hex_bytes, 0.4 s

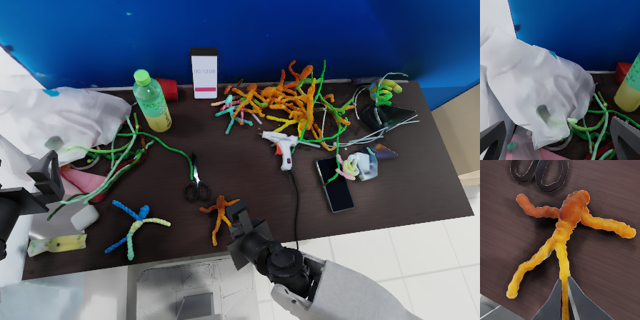R 60 595 25, -38 84 39, 84 13 53, 5. L -320 421 131, -11 37 92, 99 -3 13, 89. Camera 626, 12 94 33, 99 -13 0

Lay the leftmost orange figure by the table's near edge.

9D389C6D37BF8177FFAF180080080080080080000C
